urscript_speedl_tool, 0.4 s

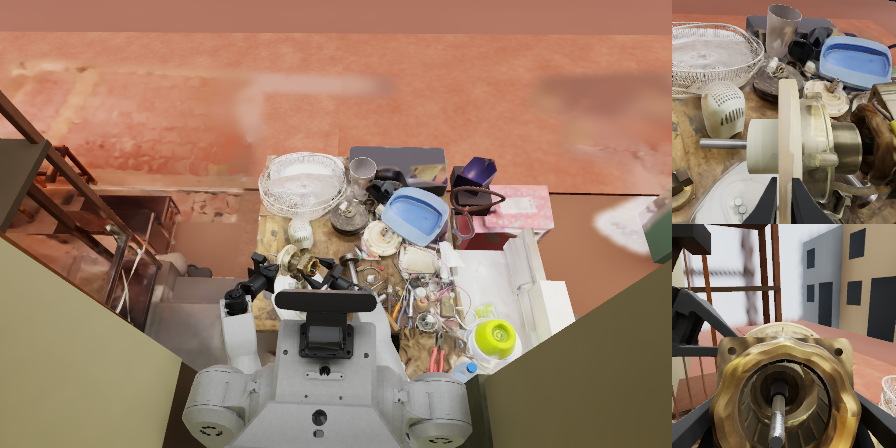R -115 1274 592, -87 -20 46, 46 2 89, 72. L -227 1265 591, 49 43 76, 87 -20 -44, 8. Camera 1623, -2 86 52, 100 2 0

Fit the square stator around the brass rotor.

speedl(in_tool([-0.001, -0.009, 0.006, 0.01, 0.00, 0.00]), a=5) # right
rq_move(168) # right
speedl(in_tool([0.000, 0.000, 0.000, 0.00, 0.00, 0.00]), a=5) # left
rq_move(254) # left
